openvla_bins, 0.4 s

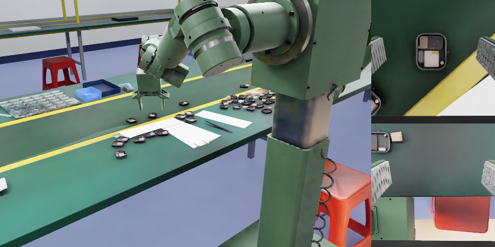R 483 -178 1577, -17 80 57, 76 -26 60, 85. L -145 -63 1544, 1 67 74, 100 0 -1, 85. Camera 584, 0 -92 -39

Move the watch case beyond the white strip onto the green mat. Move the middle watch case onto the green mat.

118 128 129 128 126 127 255 128 128 128 128 128 128 255
